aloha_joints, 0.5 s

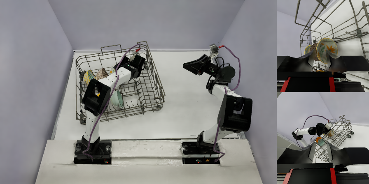R joints -13 91 50 76 -72 72, 361 -204 317, 44 88 19, 74 -24 -63, 42. L joints -33 119 93 -27 -55 9, 473 172 156, 74 50 -45, 0 -67 -74, 41. Camera -172 46 966, 50 0 -87, -1 -100 0
[-0.577, 2.071, 1.627, -0.469, -0.964, 0.165, 0.51, -0.227, 1.590, 0.866, 1.322, -1.258, 1.261, 0.51]

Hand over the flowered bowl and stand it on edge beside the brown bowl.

[-0.555, 2.031, 1.844, -0.711, -0.787, 0.000, 0.51, -0.227, 1.590, 0.866, 1.322, -1.258, 1.261, 0.53]
